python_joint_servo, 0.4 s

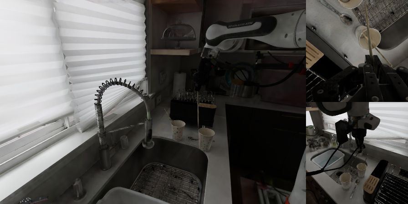R joints -15 -9 -24 -102 11 100 -6, 450 -309 329, 21 13 -97, 56 80 23, 5. Camera 329 527 558, 40 -84 -36, -90 -43 0
arm.servo_j([-0.266, -0.153, -0.423, -1.786, 0.200, 1.752, -0.107])
arm.gripper.move(0.005)

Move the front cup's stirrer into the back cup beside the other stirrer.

arm.servo_j([-0.231, 0.001, -0.401, -1.597, 0.199, 1.754, -0.264])
arm.gripper.move(0.000)
